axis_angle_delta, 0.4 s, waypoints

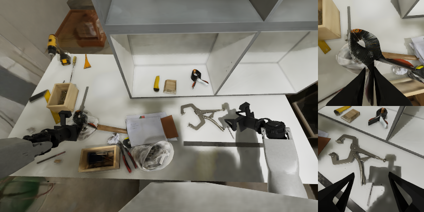R 448 -356 114, 61 35 -71, 50 -87 0, 85. L 374 483 141, 55 -4 -84, -7 -100 0, 20. Base. Head 0 62. Camera 159 60 797, 47 0 -88, 0 -100 0

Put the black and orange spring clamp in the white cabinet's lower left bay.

right position: 0.0 0.0 0.0; rotation: 0.75 -0.10 -0.65 0.1; gripper: 8.6
left position: 3.7 -14.1 -0.9; rotation: 0.02 0.04 -1.00 6.5; gripper: 0.0
base: 0.0 0.0 0.0
